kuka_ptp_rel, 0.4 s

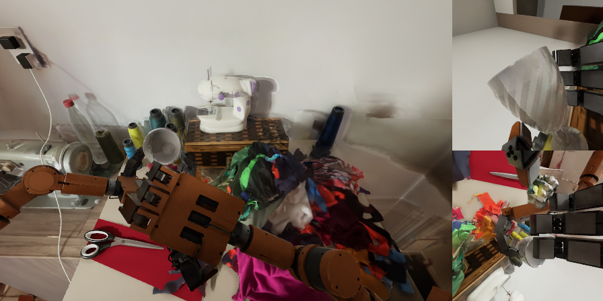R joints 116 -89 -138 -107 -76 -18 74, 321 139 241, 49 24 -84, -80 -26 -54, 18, tips -133 -55 129, -141 -97 114, -91 -103 116, -70 -128 104. L joints -119 -42 -50 103 -91 -52 17, 571 200 208, 69 -16 71, -23 -97 0, 47, tips -129 47 139, -160 128 118, -130 152 119, -94 164 107. Torso joints 599. Base. Camera 83 0 679, 71 0 -70, 0 -100 -1

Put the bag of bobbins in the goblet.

R: PTP_REL {A1 0.88, A2 -5.63, A3 3.38, A4 0.17, A5 -11.87, A6 3.16, A7 -0.33}
R: GRIP(16.5)
L: GRIP(44.6)
L: SET_index({index_x 0.0, index_y -0.2, index_z -0.9})
